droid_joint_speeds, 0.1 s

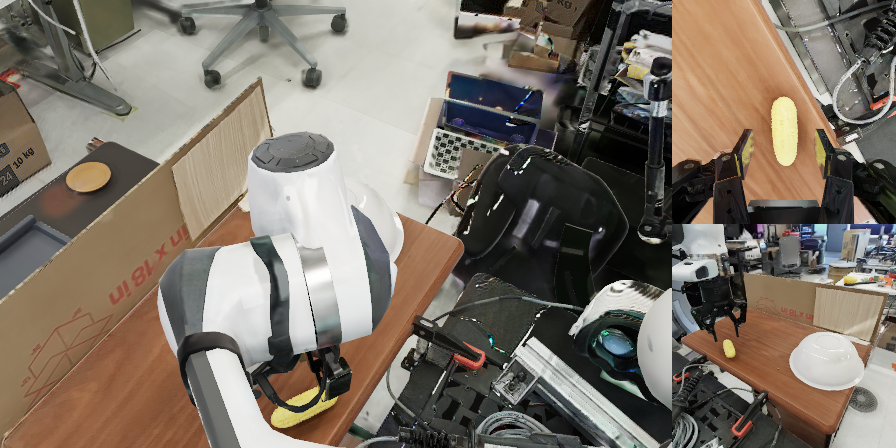R joints 102 81 -88 -144 84 97 77, 408 67 73, -4 -1 -100, -87 49 3, 56. Camera 151 407 790, 38 -56 -73, -83 -56 0

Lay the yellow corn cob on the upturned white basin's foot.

[0.07, -0.01, 0.07, -0.01, 0.02, 0.10, 0.01, 0.37]
